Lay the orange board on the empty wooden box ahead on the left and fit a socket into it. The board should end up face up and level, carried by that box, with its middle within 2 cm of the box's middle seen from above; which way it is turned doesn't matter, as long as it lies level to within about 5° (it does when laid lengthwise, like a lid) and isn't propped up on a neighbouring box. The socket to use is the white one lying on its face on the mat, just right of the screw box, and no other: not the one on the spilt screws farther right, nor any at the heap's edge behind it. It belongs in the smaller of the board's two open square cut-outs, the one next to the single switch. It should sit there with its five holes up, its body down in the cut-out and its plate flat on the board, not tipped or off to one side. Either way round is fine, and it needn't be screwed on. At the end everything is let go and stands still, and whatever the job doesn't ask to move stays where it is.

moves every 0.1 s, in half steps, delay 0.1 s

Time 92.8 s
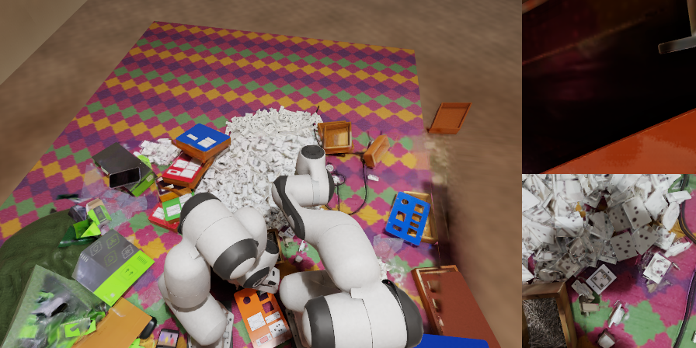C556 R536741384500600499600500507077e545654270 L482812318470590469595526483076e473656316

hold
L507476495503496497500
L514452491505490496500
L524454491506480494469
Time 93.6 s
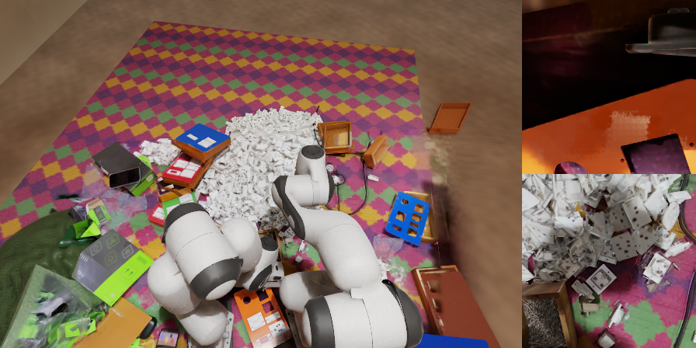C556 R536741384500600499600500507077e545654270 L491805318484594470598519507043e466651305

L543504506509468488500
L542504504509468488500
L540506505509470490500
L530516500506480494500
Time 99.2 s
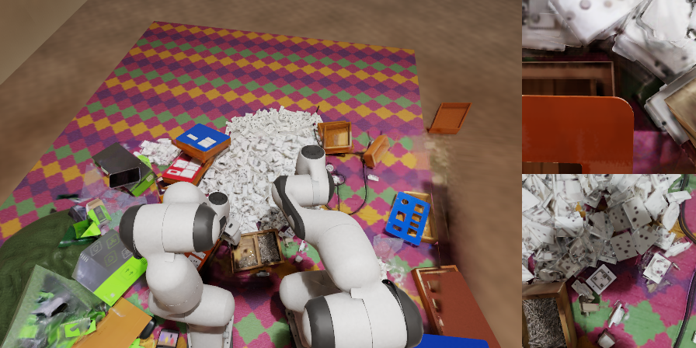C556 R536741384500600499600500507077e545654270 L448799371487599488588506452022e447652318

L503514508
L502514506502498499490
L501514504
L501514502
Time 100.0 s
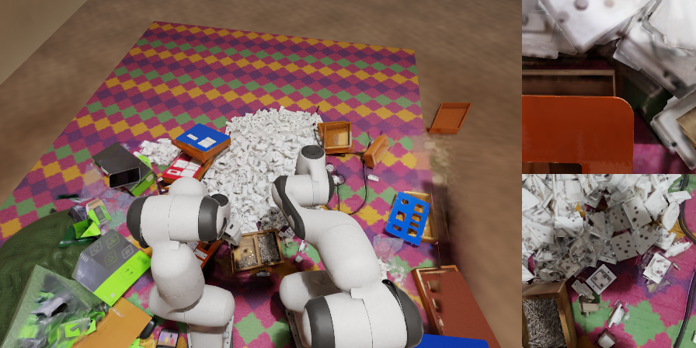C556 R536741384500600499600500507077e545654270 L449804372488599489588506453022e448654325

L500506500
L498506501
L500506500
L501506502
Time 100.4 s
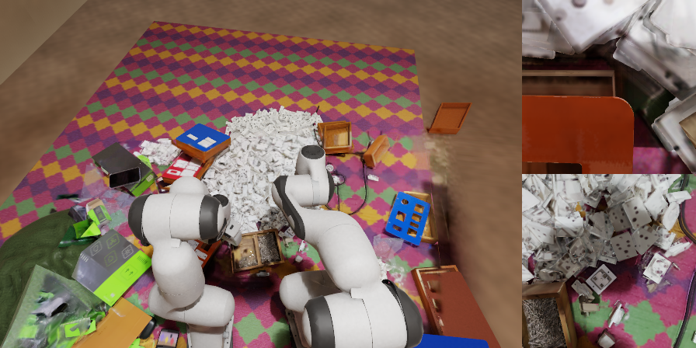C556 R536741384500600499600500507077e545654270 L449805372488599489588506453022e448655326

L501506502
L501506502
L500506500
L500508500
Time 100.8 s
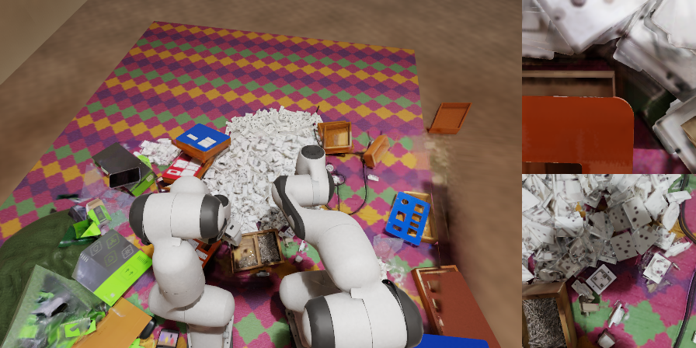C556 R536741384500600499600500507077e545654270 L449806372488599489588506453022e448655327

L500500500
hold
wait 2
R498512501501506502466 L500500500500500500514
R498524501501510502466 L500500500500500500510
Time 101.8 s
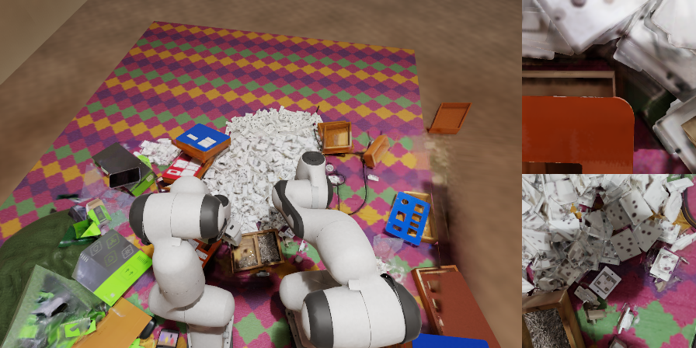C556 R535749384497600500600503495045e544653274 L449805373488599489588506453030e448655325

R492566503504526505500 L505420502500500487540
R492566503502526506500 L508422505499500475540
R491566503502526506500 L516444514500502458529
R491566503502526506500 L522456520501502451507
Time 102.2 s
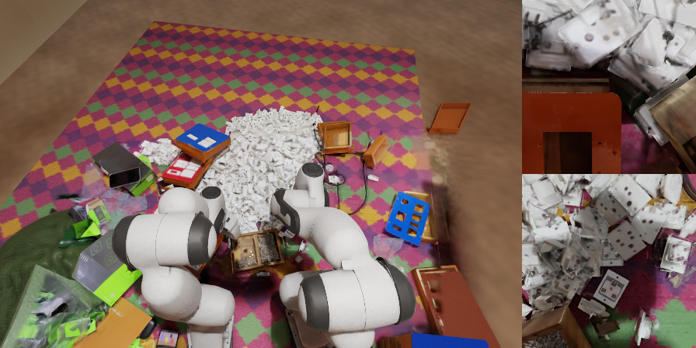C556 R533762384493600502597507476043e543650282 L450791374500599490588496453069e446649309

R490566502504526505500 L526462525503502444500
R490564502504526505500 L523460523503502444500
R489566504504526505500 L521458524503502444500
R491568503501524504500 L521458524504502446500
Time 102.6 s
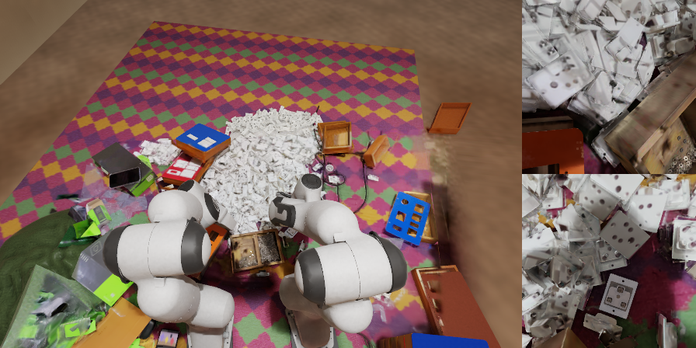C556 R532775385490599506590511457043e542648295 L455782379537592492579464451073e443649304

R492564503501520504500 L521460524502502446500
R494558502501518504500 L520460525503504448500
R497552503502516506500 L518460527502504446500
R497552503501512504500 L518460526502502446500
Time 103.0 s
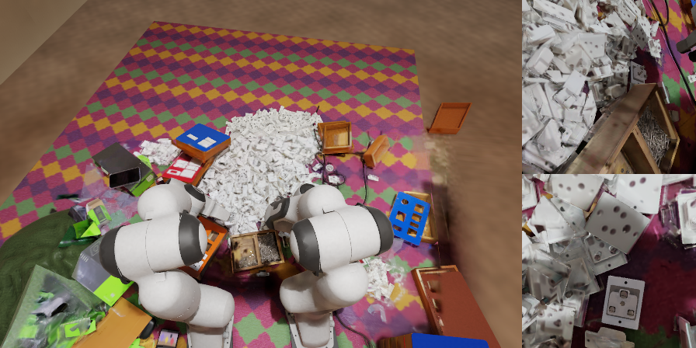C556 R530788385489599508582514444043e540649313 L460773383570571493559437449073e441649307

R497550503503510503500 L517460524502502446500
R497550503503510501500 L516460526503502448500
R497548503501510502500 L516458526503502448500
R498548505501510502500 L516460526503502448500
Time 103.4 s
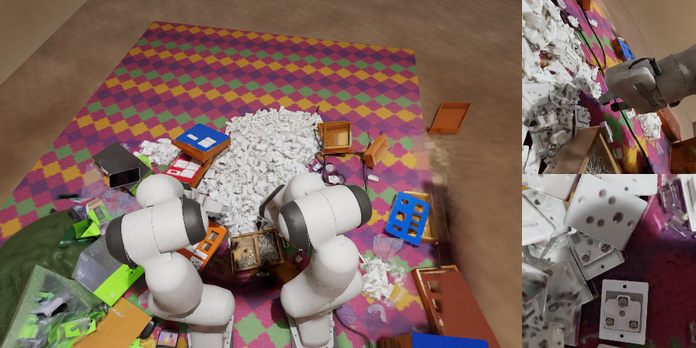C556 R530798385488599510577516438043e534652328 L464764388592539493530421446073e440652318

R499540504501508502500 L513468519501502457500
R501532502503506501500 L510476516500502466500
R501518502 L505488509500502483500
R498506501 L501498504
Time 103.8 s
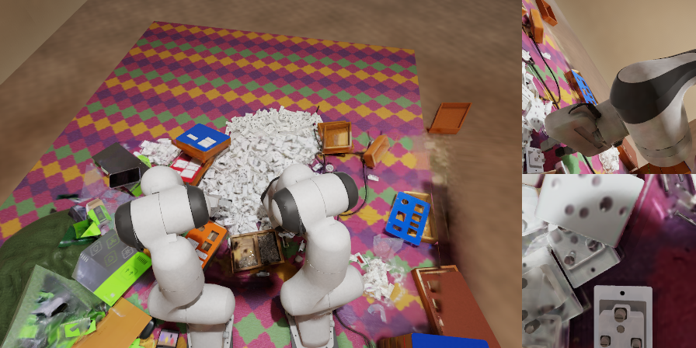C556 R530805385487599512573517434043e531657339 L466757392599512492506417445073e440656328

hold
hold
hold
hold
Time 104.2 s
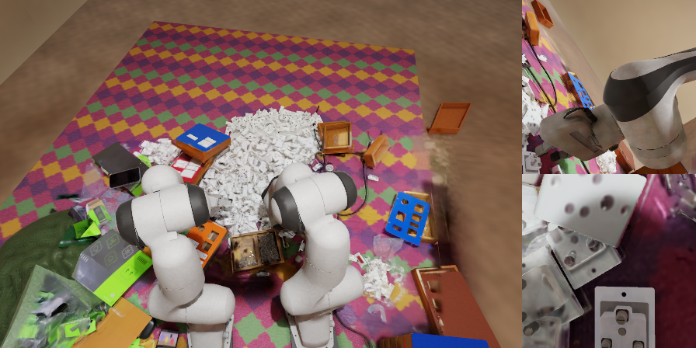C556 R530806385487598512573517434043e531658340 L466757392599511492505417445073e440657329

hold
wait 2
R503506501
R503512501
R501512502
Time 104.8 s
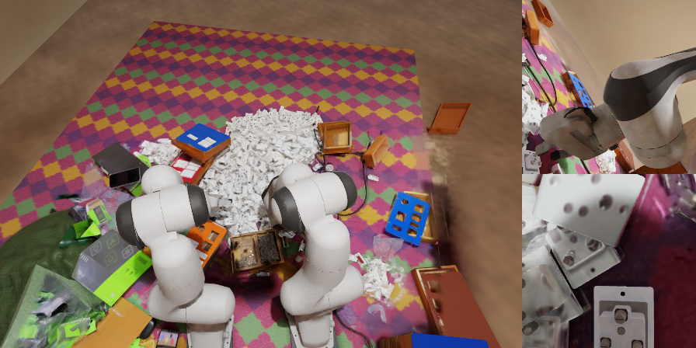C556 R530806385488598512573517434043e531658340 L466757392599511492505417445073e440657329

R501514502
R501514502
R503514501
R501514504
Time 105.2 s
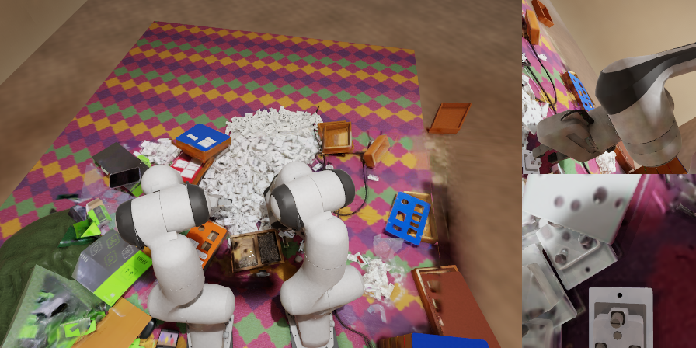C556 R530808385487598512573517434043e530660343 L466757392599511492505417445073e440657329

R499514503
R498512501
R501514502
R501514502
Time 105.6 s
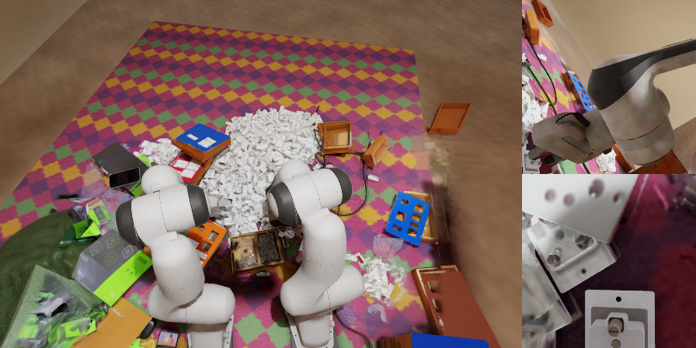C556 R530811385488599512573517434043e529662346 L466757392599511492505417445073e440657329

R501514502
R499514503
R499514503
R499512503
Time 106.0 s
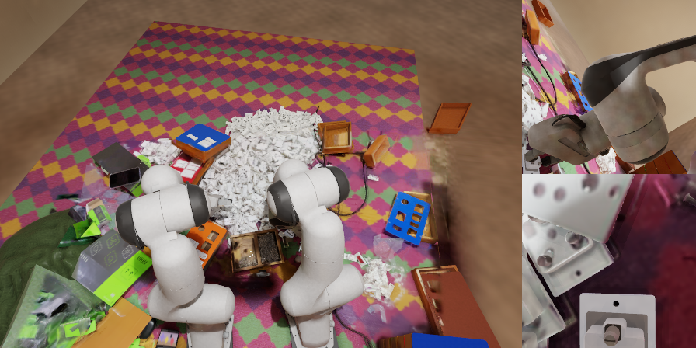C556 R530813385487599512573517434043e528663348 L466757392599511492505417445073e440657329

R501512502
R501510502
R501508502
R499506503
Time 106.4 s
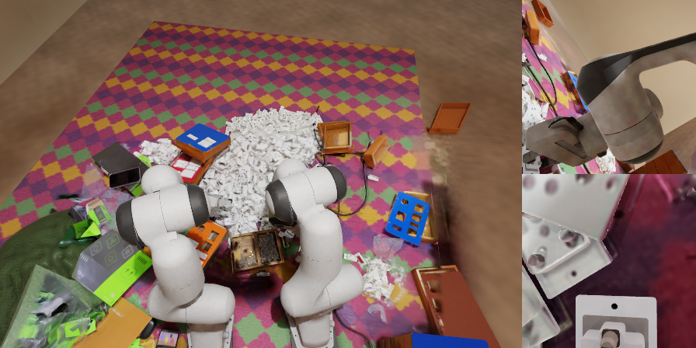C556 R530815385487599512573517434043e527665349 L466757392599511492505417445073e440657329

hold
hold
hold
hold
hold
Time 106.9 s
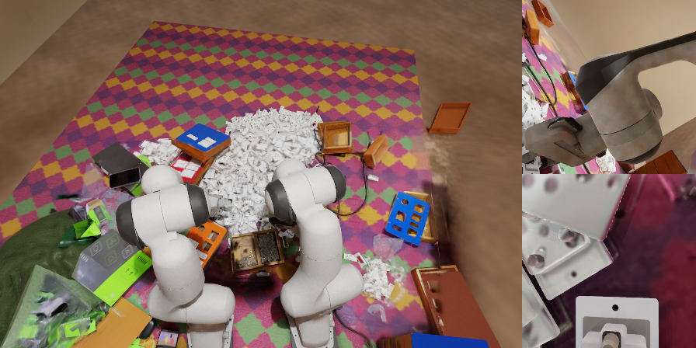C556 R530815385488598512573517434043e527665350 L466757392599511492505417445073e440657329

hold
hold
hold
R500500500498500501460
R500500500498500501460
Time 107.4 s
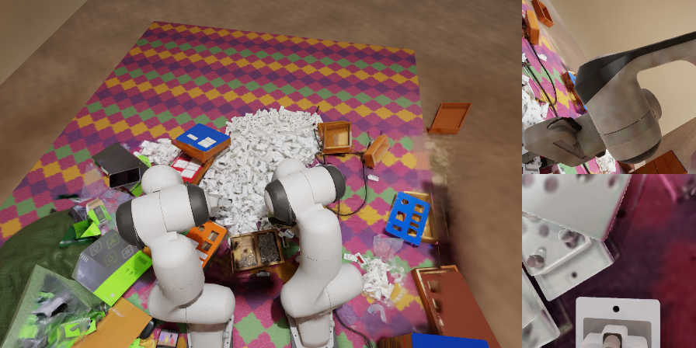C556 R530815385487598512573517434038e527665350 L466757392599511492505417445073e440657329

R502500499498500501468
R501500497500500500468
R501500497500500500468
hold
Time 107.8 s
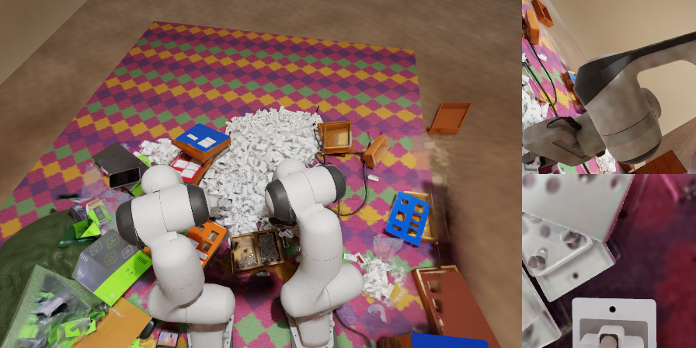C556 R530815385487599511573517434033e527665350 L466757392599511492505417445073e440657329

hold
R500468500
R500438500
R494404502499500504490
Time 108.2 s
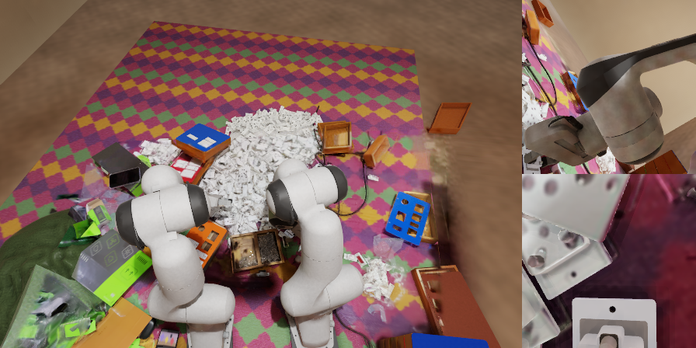C556 R530814385487599511573517434033e528664349 L466757392599511492505417445073e440657329

R487398498499500509490
R465412498494502530490e537446372
R448416504492504548490e538460388
R442430510491504557490
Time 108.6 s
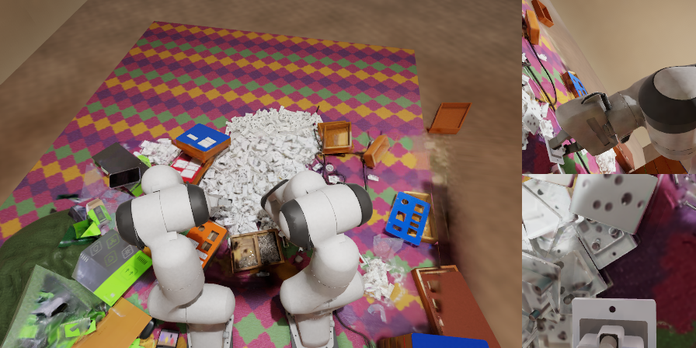C556 R527797385479597510571522433033e535652327 L466757392599511492505417445073e440657329

R447454513491504552490
R438458512492502554490
R439450514494504555490
R440448511493504556490
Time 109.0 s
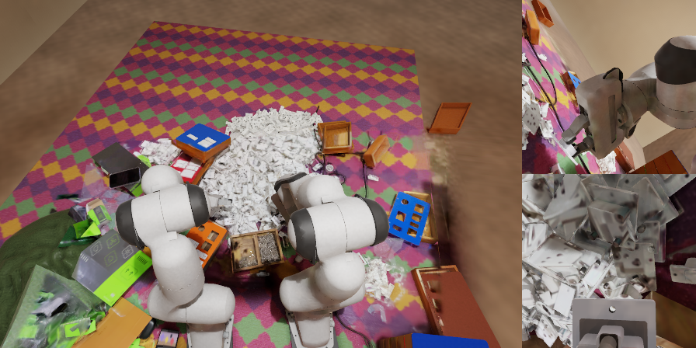C556 R513784387438578504553545428033e540649317 L466757392599511492505417445073e440657329

R443452512492504554490
R441454513492504554490
R442454515492506554490
R441452513492506554490
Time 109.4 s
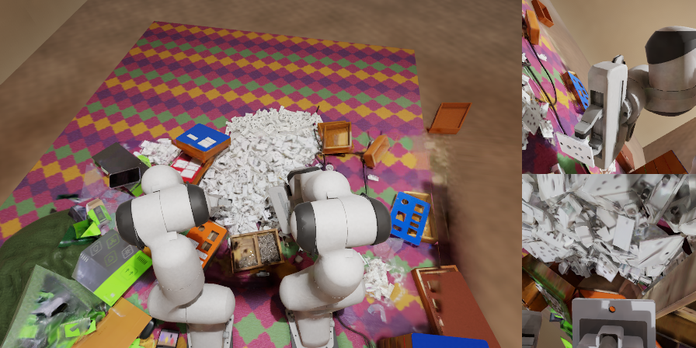C556 R500773388412548502529556423033e542650321 L466757392599511492505417445073e440657329

R443452512494504553490
R443452514494504553490
R444454516492506554490
R452462513492504543490
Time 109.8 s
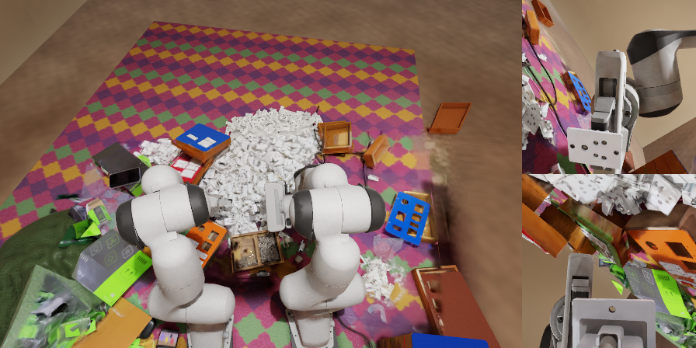C556 R488763390401510503504557418033e541653330 L466757392599511492505417445073e440657329

R459470510495504534490
R479482507500502517490
R493494505
hold
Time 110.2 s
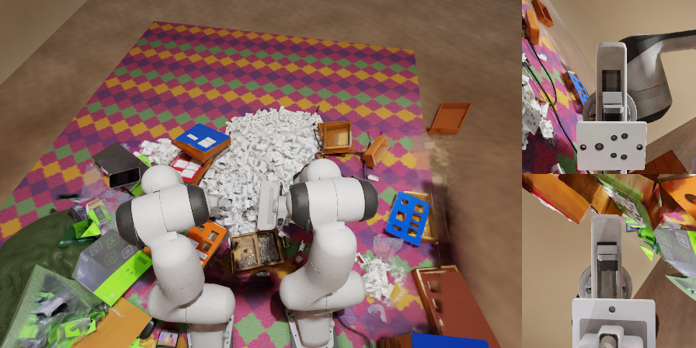C556 R482758391401490505490554416033e540655337 L466757392599511492505417445073e440657329

hold
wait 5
L520500497
L541500496501498502500
L556502497
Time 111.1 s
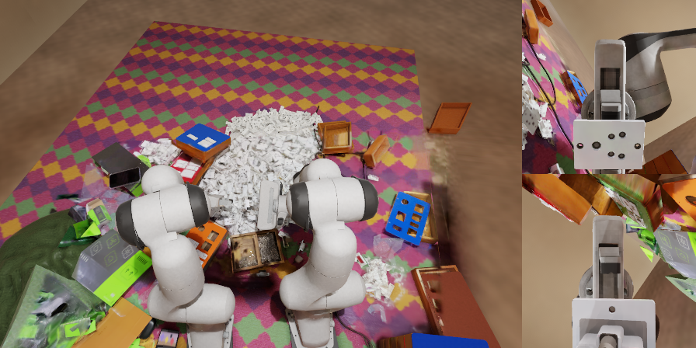C556 R482758391401490505491554417033e540655337 L468757392599511492505417445073e440656329

L554502497
L538504499
L528504501501498502500
L525502499
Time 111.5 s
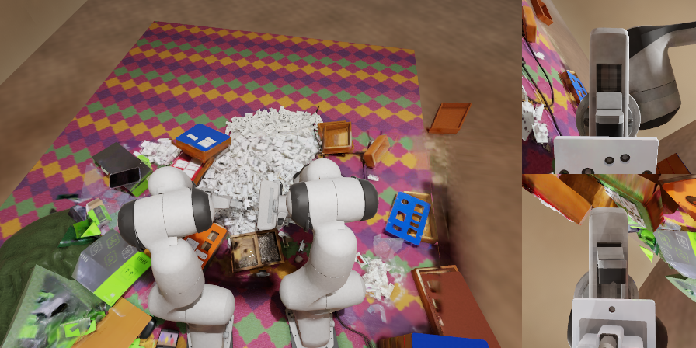C556 R482758391401490505491554417033e540655337 L478758391599512492506417445073e443655326

L527500499
L517502500500500500460
L505502502500500500460
L500498500501500497460
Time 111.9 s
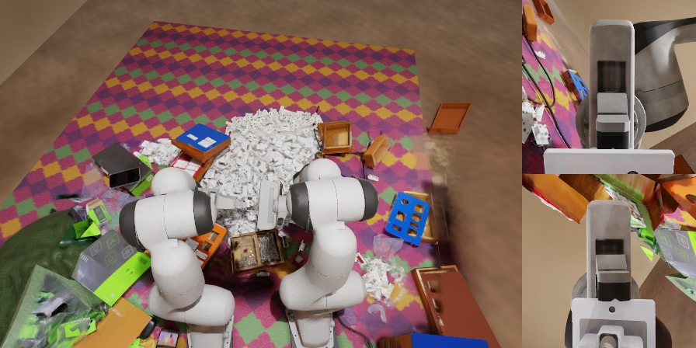C556 R482758391401490504491554417033e540655337 L482759391599514493507417444057e444655325

L500498500501500497460
L500498500499500498460
L500498500499500498460
hold
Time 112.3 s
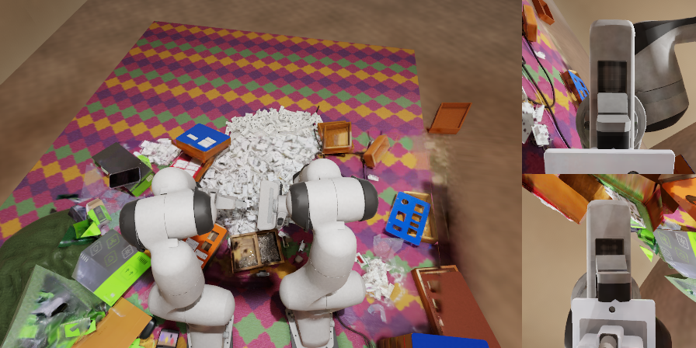C556 R482758391401490504491554417033e540655337 L482759391599513493507417444056e444655326

hold
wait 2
R503500501500502500518
R503502501500502500518
R503502501500502500518
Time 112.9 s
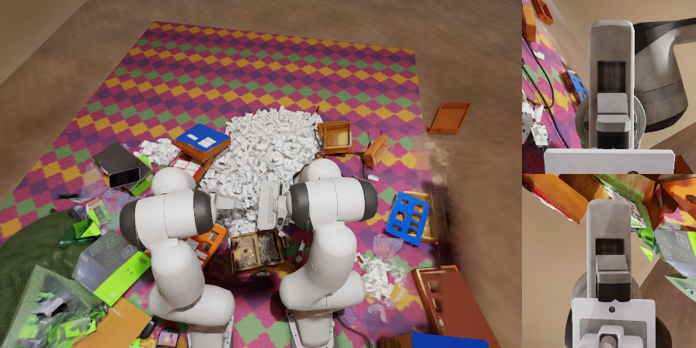C556 R482758391401491505491554417040e540655337 L482758391599512493506417445056e444655326

L499506503
L500506500
hold
hold
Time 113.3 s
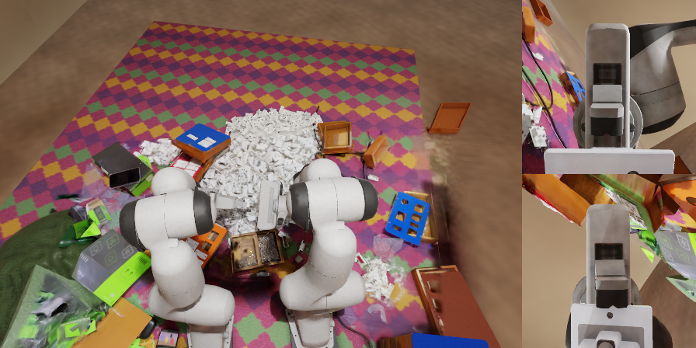C556 R482758391401490505490554417049e541655337 L482758391599512493506417445056e444655326

hold
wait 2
R525502497 L471502498500500513490
R548504498 L442504493499500526490
R567504497 L427510482495498540490
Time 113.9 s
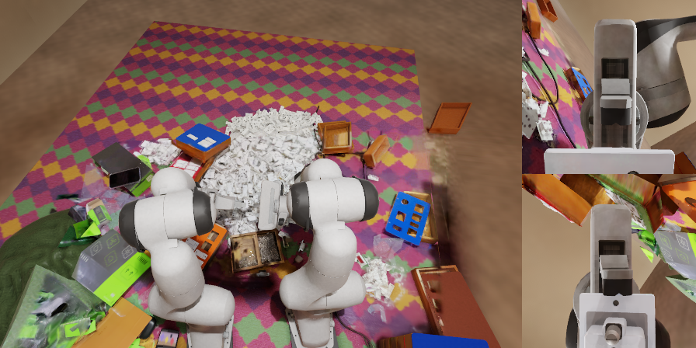C556 R485758391401490505490554417049e541656337 L478760390598519493512418445056e443654324

R563506497 L434520471494498547490
R533506497 L447536466496500553490
R508502499 L450536467496500553490
R494500500 L449536465494500555490
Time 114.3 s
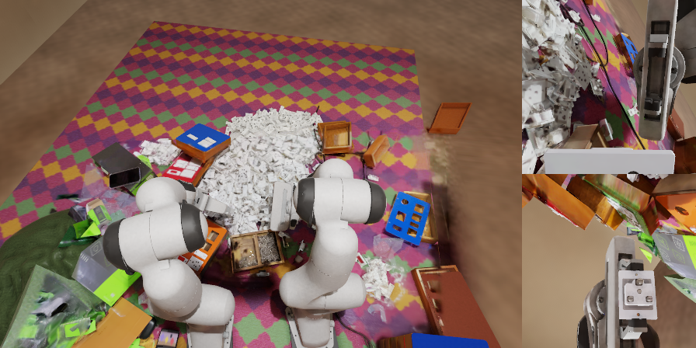C556 R495759391401490506490554417049e545656337 L466764386588547492536423447056e441650312

L448536463494500555490
L447536466494498555490
L445536465494498553490
L444538463494500555490
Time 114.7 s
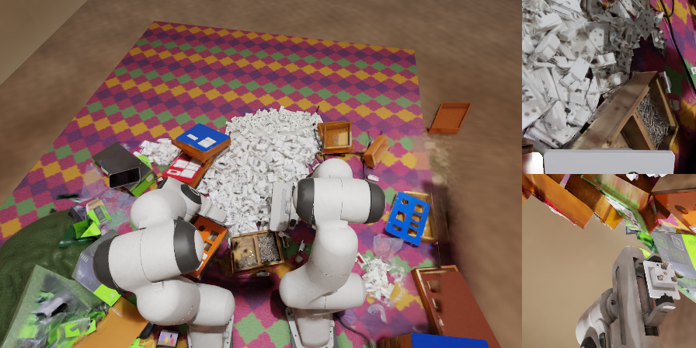C556 R494759390401490505490554417049e545656338 L455772380563577490564442450056e440648301

L445536465494500555490
L445536467494498555490
L445538465494498555490
L454550461495500551490
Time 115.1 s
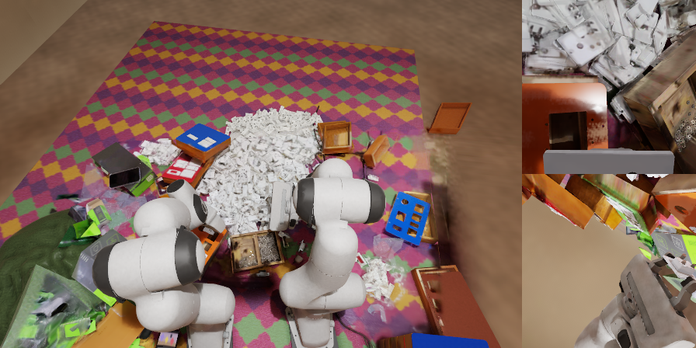C556 R494759391401490505490555417049e545656338 L442781372523596486584473453056e442648297

L464564460496500548490
L480574463496498537490
L489572470498498530490
L495538485499500515490
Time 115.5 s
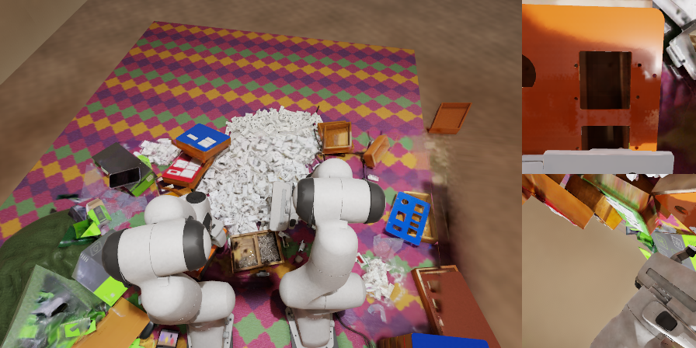C556 R494759391401490505490554417049e545656338 L436794364493598483589498454056e444649305

L495510498500500506490
L497492503
L497496499
hold
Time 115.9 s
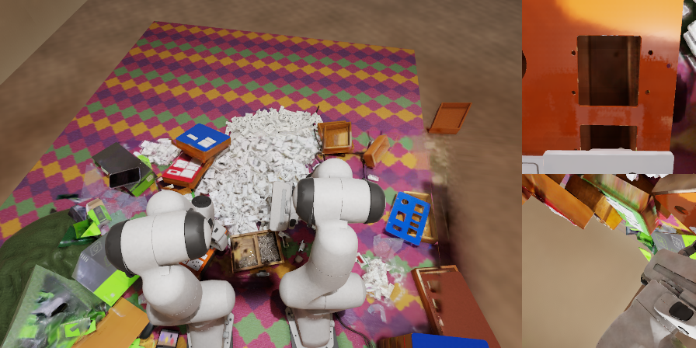C556 R494759391401490505490554417049e545656338 L435796363489598483589502454056e443650310

hold
hold
hold
L500506500
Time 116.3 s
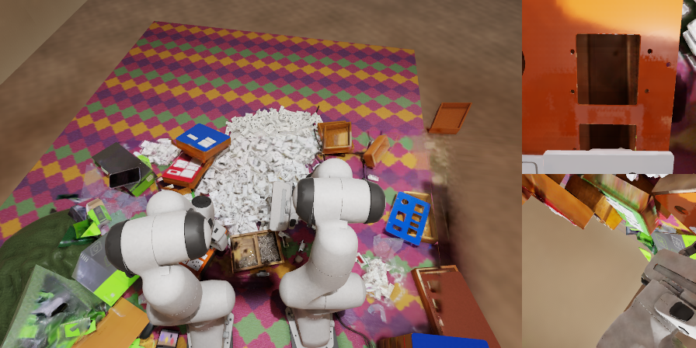C556 R494759391401490505490554417049e545656338 L435797363489598483589502454056e443650310

L500512500500502500490
L498516501
L496516501
L496512501
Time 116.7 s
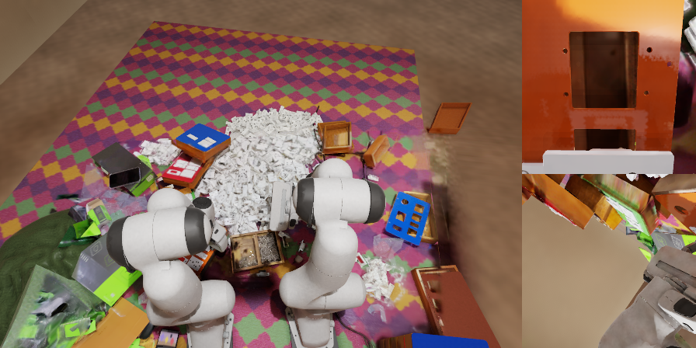C556 R494759391401490505490554417049e545656338 L435799362489598483588502453056e442650313

L498510501
L498510501
L498510501
L499512503
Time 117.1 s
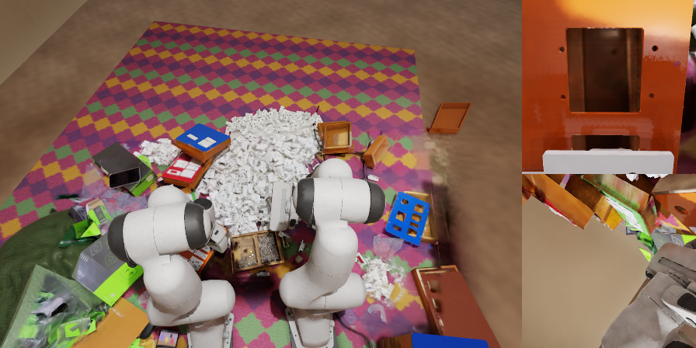C556 R494759391401490505490554417049e545656338 L435801362489598483588502453056e442651316

L499510503
L498510501
L498510501
L498508501
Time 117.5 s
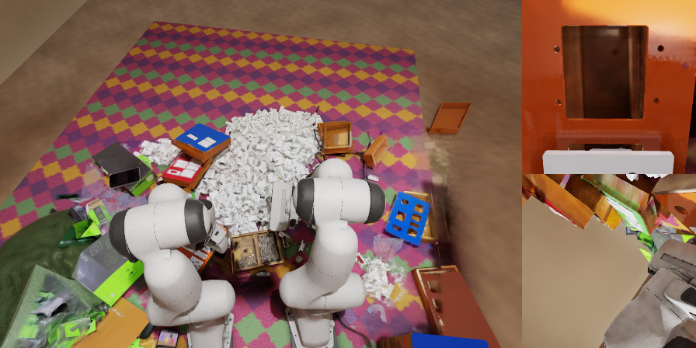C556 R494759391401490505490554417049e545656338 L435803362489598483588502453056e441652319

L499506503
L500506500
L500500500
hold
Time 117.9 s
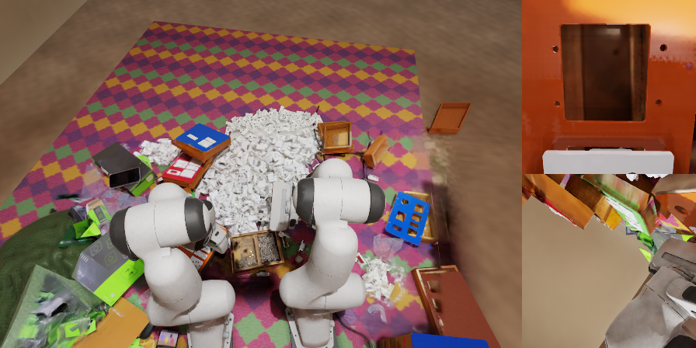C556 R494759391401490505490554417049e545656338 L435804362489598483588502453056e441653320

hold
hold
L500500500500500500514
L500500500500500500511
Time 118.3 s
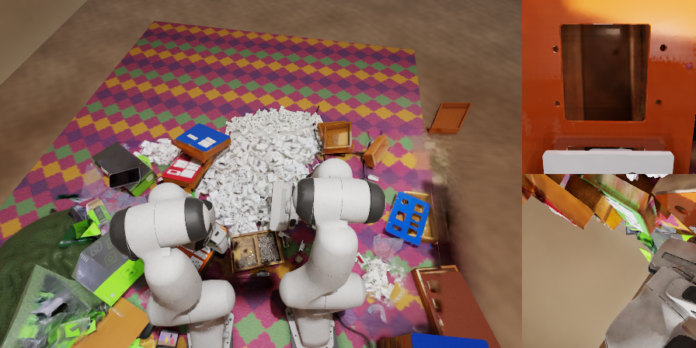C556 R494759391401490505490554417049e545656338 L435804362489598483588502453056e441653320

L500500500500500500511
hold
hold
hold
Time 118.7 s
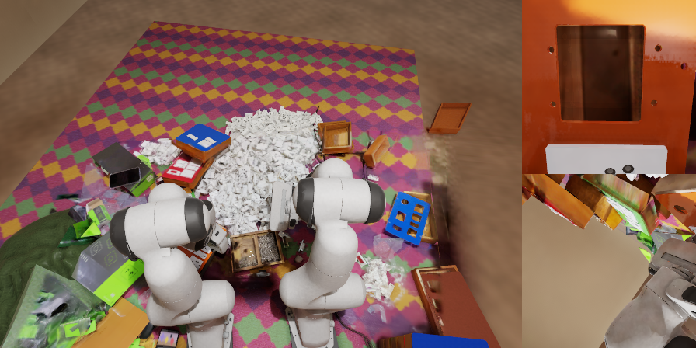C556 R494759391401490505490554417049e545656338 L435804362489598483588502453066e441652319

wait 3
L500478500
L501456502
L505432509498500501500
L510424509
L511432513495500504500
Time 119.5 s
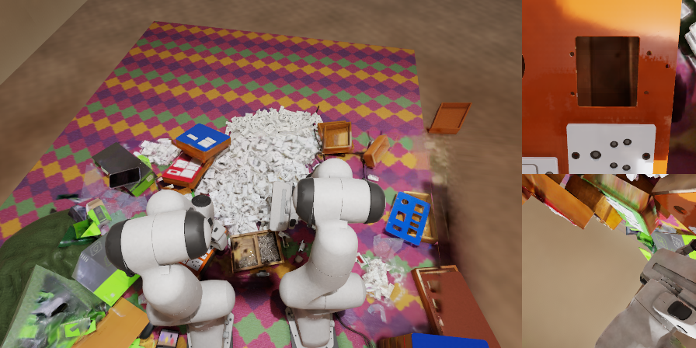C556 R494759391401490505490554417049e545656338 L435796363489598483588502453066e443650310

L509438514495500504500
L506466511
L506488504
L501504497
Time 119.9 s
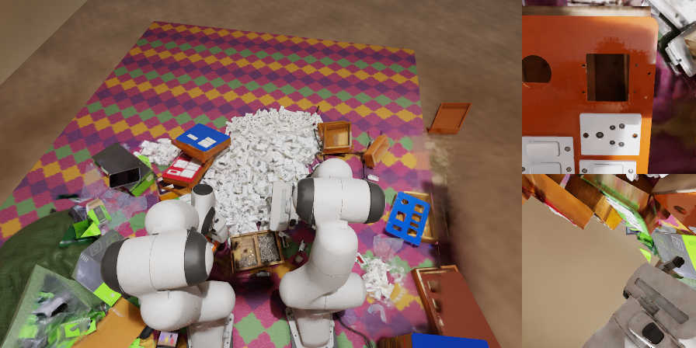C556 R494759391401490505490554417049e545656338 L437785366487597480588502453066e446648297

hold
hold
hold
hold
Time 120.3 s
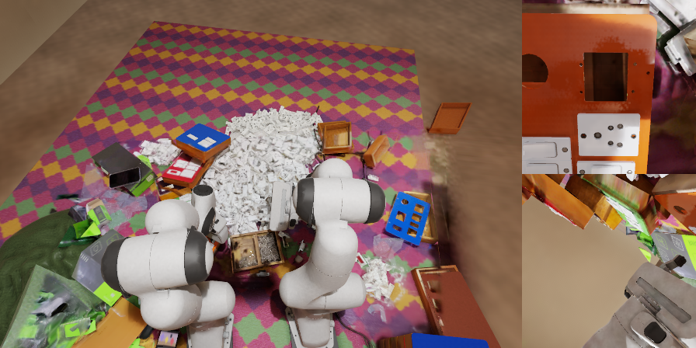C556 R494759391401490505490554417049e545656338 L437785366487597480588502453066e445648298

hold
hold
hold
hold
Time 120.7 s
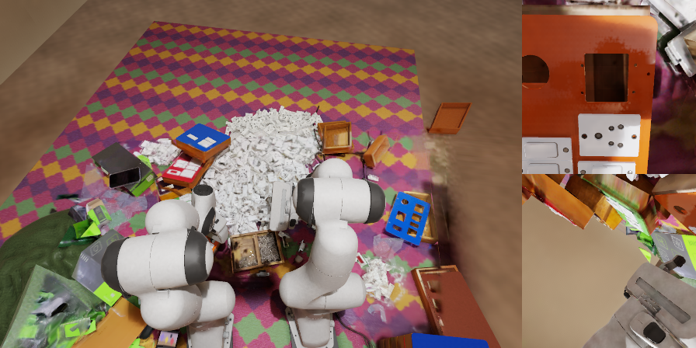C556 R494759391401490505490554417049e545656338 L437785366487597480588502453066e446648297

hold
hold
hold
hold
